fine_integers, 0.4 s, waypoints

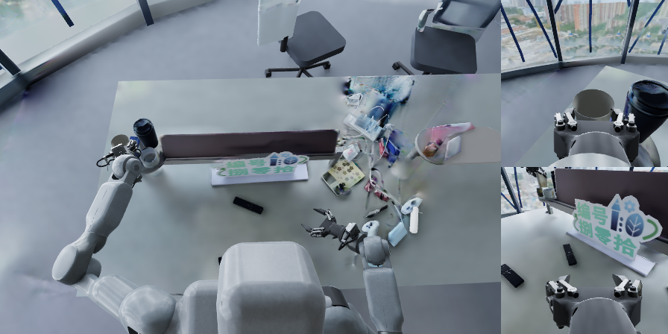R 364 -277 173, 56 59 -57, 72 -69 0, 89. L 692 520 264, 71 42 -57, 51 -86 1, 71. Camera 17 -2 1394, 44 -3 -90, -4 -100 1
36400,-27676,17278,-23005,-9841,-11956,8881,69228,51997,26354,-24946,-6889,-13101,7105

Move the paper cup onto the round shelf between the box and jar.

36410,-27690,17281,-23008,-9847,-11950,8908,70542,53045,22550,-24961,-6950,-12931,5680
